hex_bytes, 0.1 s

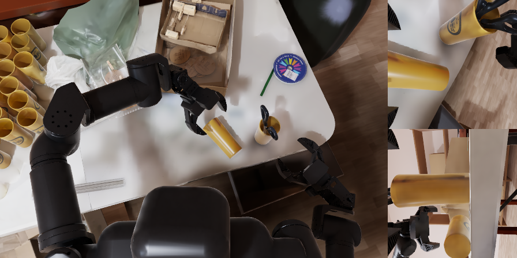R 284 1041 272, -66 -1 75, -75 0 -66, 94. L 69 1046 346, 53 76 -37, -64 8 -76, 94. Camera 1138, 0 95 30, 100 0 0

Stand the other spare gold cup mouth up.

80080080080080080000F7FA8058137727A384B006
